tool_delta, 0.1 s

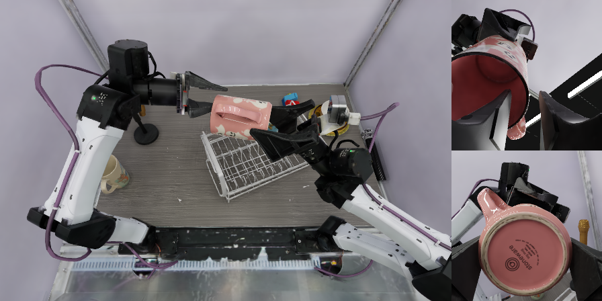R 66 389 296, -71 -60 37, 24 29 93, 86. L -21 363 335, 96 23 13, 10 -79 61, 33. Camera 856, -2 87 49, 100 2 0

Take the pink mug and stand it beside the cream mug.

R500500500500500500474 L508501512499501498501
